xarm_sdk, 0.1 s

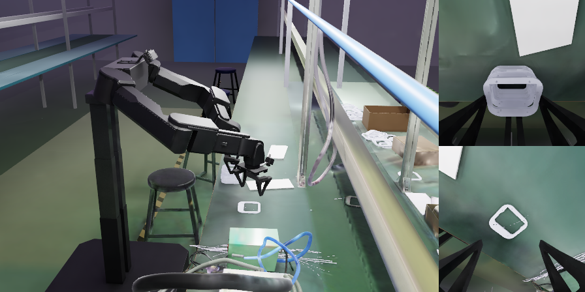R 525 -243 85, 0 0 -100, 71 -70 0, 99. L 433 13 60, -2 1 -100, -1 -100 -1, 87. Camera 560 -1766 809, -10 93 -34, 99 10 0
right.set_servo_cartesian([524.9, -242.6, 84.8, 179.9, -0.1, 45.3])
right.set_gripper_position(841)
left.set_servo_cartesian([432.9, 13.1, 60.0, -179.4, 1.2, -0.3])
left.set_gripper_position(740)

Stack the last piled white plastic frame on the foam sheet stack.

right.set_servo_cartesian([523.5, -242.0, 82.8, 180.5, 0.0, 45.1])
right.set_gripper_position(850)
left.set_servo_cartesian([432.5, 15.2, 56.1, -179.2, 1.3, 0.1])
left.set_gripper_position(682)
